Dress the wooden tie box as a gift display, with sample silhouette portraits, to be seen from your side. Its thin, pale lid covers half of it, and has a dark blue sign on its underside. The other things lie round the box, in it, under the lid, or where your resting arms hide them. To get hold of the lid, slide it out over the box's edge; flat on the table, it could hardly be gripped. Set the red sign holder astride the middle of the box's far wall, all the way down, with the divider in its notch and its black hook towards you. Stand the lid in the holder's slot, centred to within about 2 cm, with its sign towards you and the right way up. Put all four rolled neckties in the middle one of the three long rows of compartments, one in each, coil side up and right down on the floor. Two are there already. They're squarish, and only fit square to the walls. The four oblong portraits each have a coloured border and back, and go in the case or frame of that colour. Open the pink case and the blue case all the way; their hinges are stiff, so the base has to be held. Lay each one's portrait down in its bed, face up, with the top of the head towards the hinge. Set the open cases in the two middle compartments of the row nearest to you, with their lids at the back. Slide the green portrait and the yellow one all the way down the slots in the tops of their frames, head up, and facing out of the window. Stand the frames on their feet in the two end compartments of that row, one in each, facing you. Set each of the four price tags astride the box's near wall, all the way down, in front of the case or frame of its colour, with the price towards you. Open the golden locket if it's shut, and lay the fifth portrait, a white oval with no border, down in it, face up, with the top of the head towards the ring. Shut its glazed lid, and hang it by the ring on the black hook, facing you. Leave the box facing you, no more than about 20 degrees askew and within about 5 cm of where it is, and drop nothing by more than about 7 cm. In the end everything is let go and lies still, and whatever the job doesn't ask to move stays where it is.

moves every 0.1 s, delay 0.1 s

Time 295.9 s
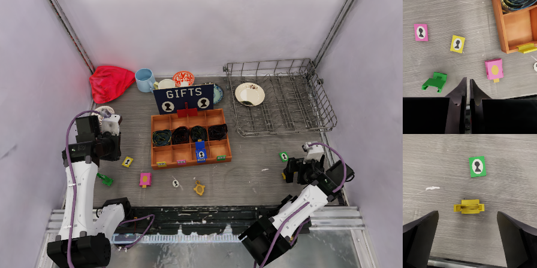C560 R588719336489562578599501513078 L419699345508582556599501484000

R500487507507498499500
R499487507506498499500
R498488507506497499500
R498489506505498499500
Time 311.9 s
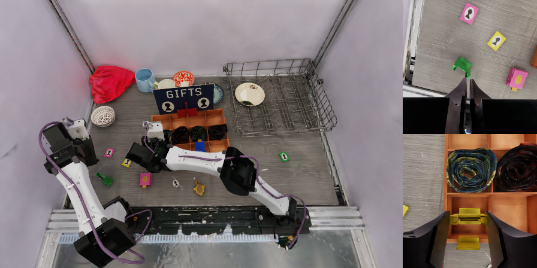C560 R453719360492558581600501509046 L397699339484582555596501527000

R499524499
R500526499
R500528499
R500526498
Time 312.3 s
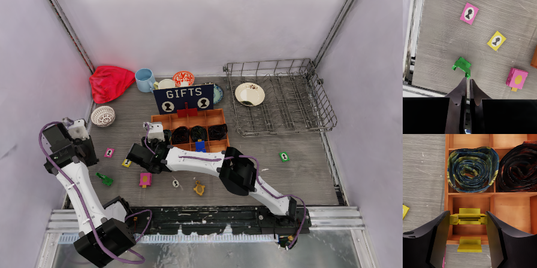C560 R453720360491557581600502509046 L397699339484582555596501527000

R500523498
R500520498
R501519498
R501518498
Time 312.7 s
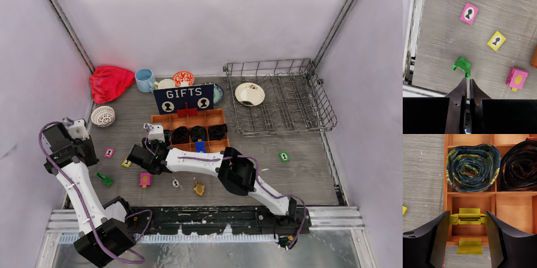C560 R452722360491557581600502509046 L397699339484582555596501527000

R501518498
R502517499
R501511499
R500505500
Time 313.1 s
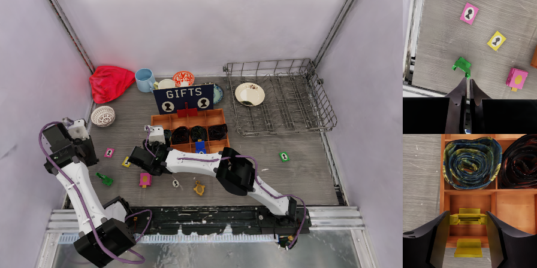C560 R453726360492558581600501509046 L397699339484582555596501527000

hold
hold
hold
hold
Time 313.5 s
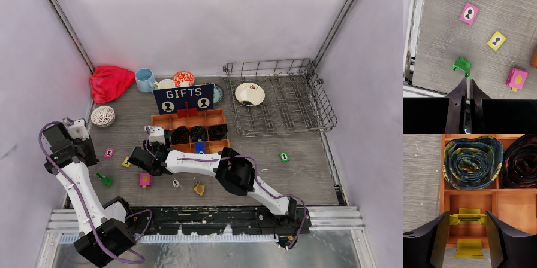C560 R453726360492558581600501509046 L397699339484582555596501527000

R500501499500500499514
R500501499500500499514
R500501499500500499513
hold
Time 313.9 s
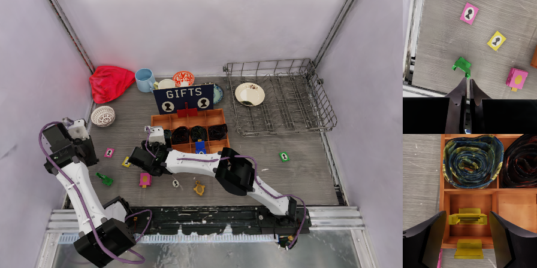C560 R453727360492559581600501510057 L397699339484582555596501527000

R501496501
R501495501
R501495501
R501495501
R501495501
R501496501
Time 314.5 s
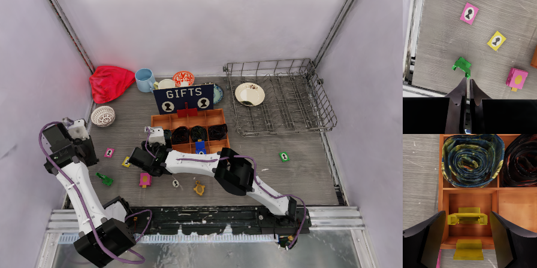C560 R453728360492559580600500510058 L397699339484582555596501527000

R500495501
R500495501
R499495501
R499495501
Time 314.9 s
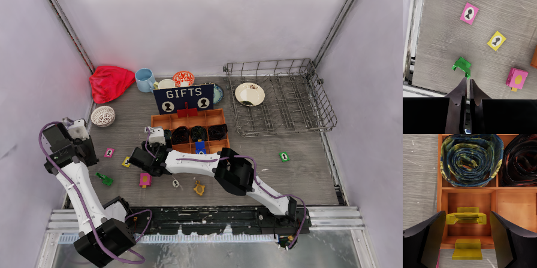C560 R453728360493559580600499510058 L397699339484582555596501527000

R499495501
R499495502
R499495501
R499495501
R499496501
R500497501
R500497501
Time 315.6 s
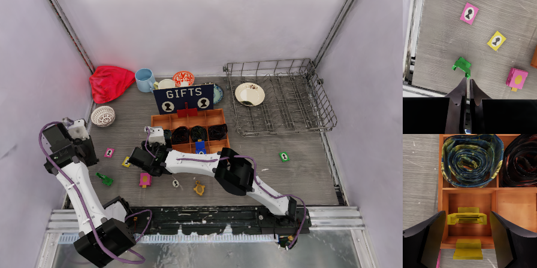C560 R453727360492559580600500510058 L397699339484582555596501527000

R500498501
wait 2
R499493500 L512508505497502498500
R498488501 L524516510494505496500
R498488501 L522516509494504496500
R501484499 L526521507493504496500
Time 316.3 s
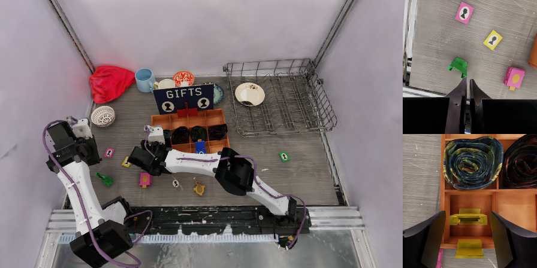C560 R452725360492558581600501509058 L401701341487583554597500523000

R505483496 L527523505493502496500
R507478495 L535526507491504496500
R506479496 L528521506493502496500
R515476505498501499500 L526521503493501498540
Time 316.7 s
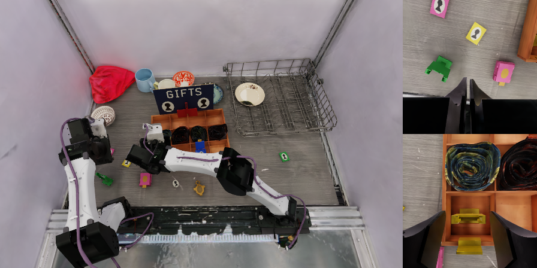C560 R453722360493559581600499509058 L411707342495588547599497515000

R525475514497501498500 L527521500493500499540
R533474522495501497500 L534525499491503499540
R529480519495501498500 L527521499492502499540
R533487517493499496500 L524521496493500501537
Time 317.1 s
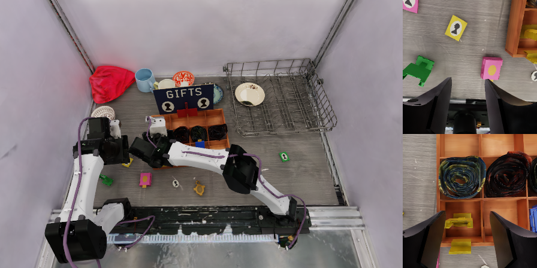C560 R458714365495558581600500506058 L420713343500591541599496509049

R534497511491497494500 L525521493494500502523
R537502510489496492500 L532525490493503503500
R528503505491495494500 L524521491493502503500
R531500507491496495500 L517519492495500503500
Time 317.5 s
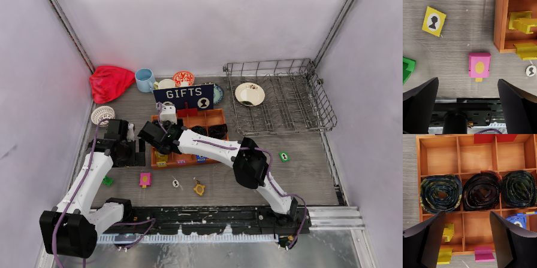C560 R468709372499561579600497503058 L430719340502594534600497503078

R534499506491495495500 L512518493497498504500
R538497508490495495500 L513521491497500504500
R528498503491495496500 L511517492497500503500
R531498504491496497500 L504518496498499503500
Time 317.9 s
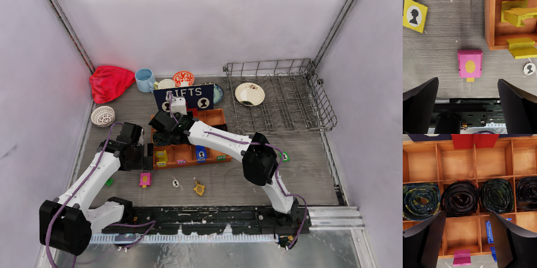C560 R478706377502565576600494503058 L435724338501595530600499501078

R533500502490495496500 L500518499499498502500
R540502501489495496500 L499523499499498502500
R529502498490494497500 L499519498
R532500499491495498500 L500512499
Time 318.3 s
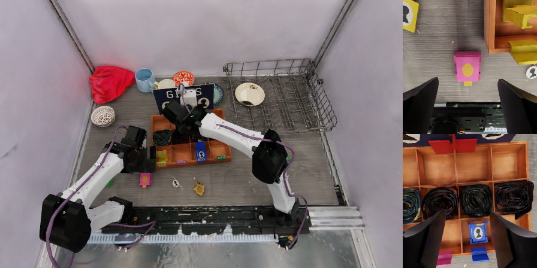C560 R489703381504568573600492502058 L436729337500596529600500502078

R533501498491494498500 L500505501
R539503497489494497500 L499503500
R529503495491494498500 L499503498
R531502496491495498500 L498504497
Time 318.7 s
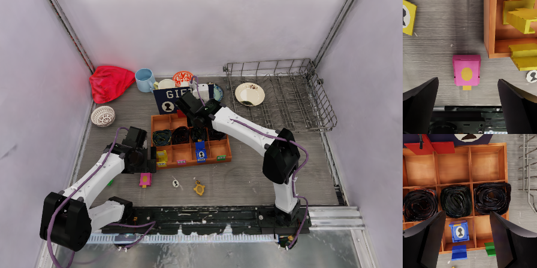C560 R499701383505571570599490503058 L436730338500595530600499503078

R533504493490494498500 L498503497
R538505491489493498500 L498503497
R529505491491494499500 L499502498
R532504490491494500500
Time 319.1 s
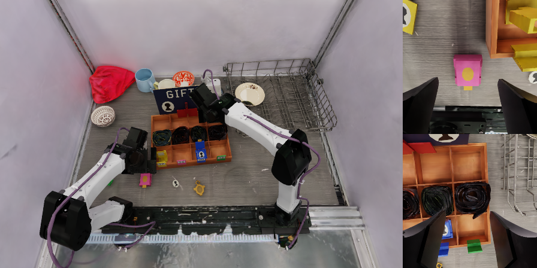C560 R512697385507574567599489502058 L436731338499596529600501503078

R531505488491493500500
R537507486490493500500
R528507488491494500500
R528506487491494501500
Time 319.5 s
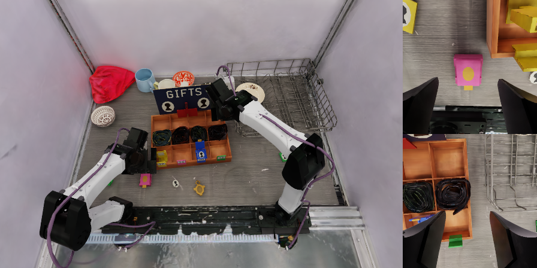C560 R524695384507577564599489503058 L436731337498596529600501503078

R528507484491493501500
R534510480490492501500
R527509483491493501500
R527508482492493502500
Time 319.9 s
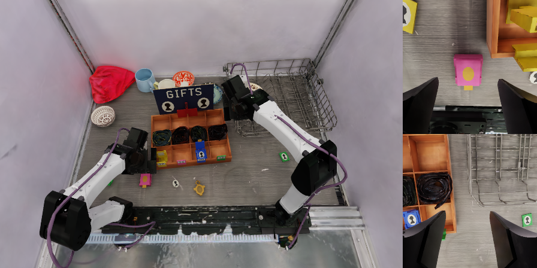C560 R536693382507579561599489503058 L436731337498596529600501503078

R525509480492492502500
R531513475491491502500
R524511480492492502500
R522510479493492503500
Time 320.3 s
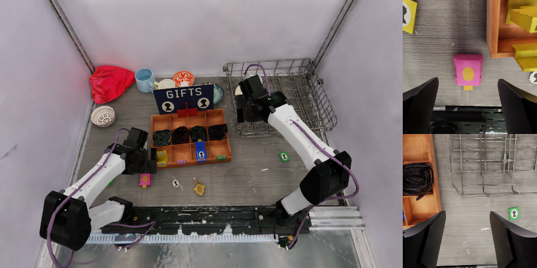C560 R547692378506581559599489504058 L436731337498596529600501503078

R521512476493491504500
R527516471492491504500
R520513476493492504500
R517512475494491504500
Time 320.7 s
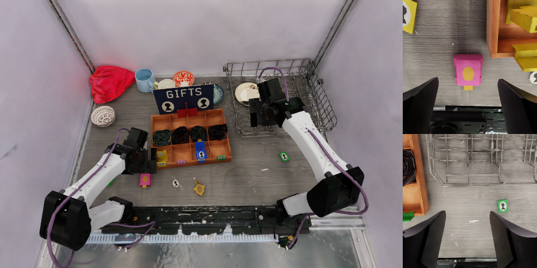C560 R556692373505582557599490506058 L436731337498596529600501503078

R515515473495490505500
R521520467494490505500
R515516473494492505500
R511515473496490505500
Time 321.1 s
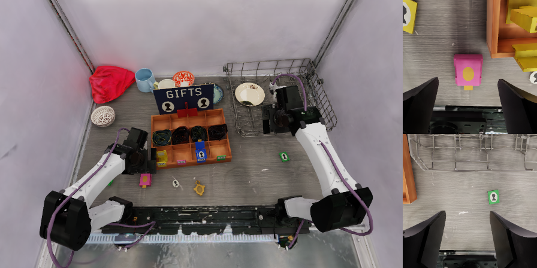C560 R567692365503583556599492506058 L436731337498596529600501503078

R507518473496489505500
R508523470496490506500
R508518473497491506500
R499515482497490505500
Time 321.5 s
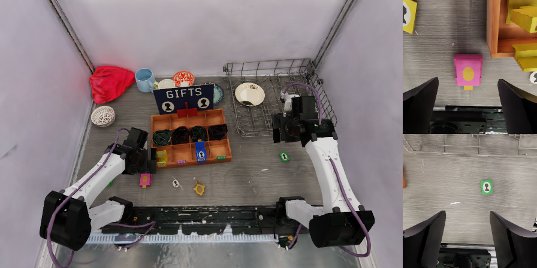C560 R574693357501582557599493508058 L436731337498596529600501503078

R495516486497490505500
R493519487496490505500
R494520486496492506500
R495517488497493506500
